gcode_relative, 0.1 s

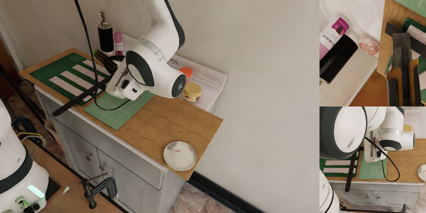R 441 61 103, 23 93 -27, -82 4 -57, 31. Camera -36 -420 533, 63 34 -70, 53 -85 7

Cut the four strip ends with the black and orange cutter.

G91 G1 X0.1 Y-0.3 Z-0.2 A0.0 B0.0 C0.0 S12.3
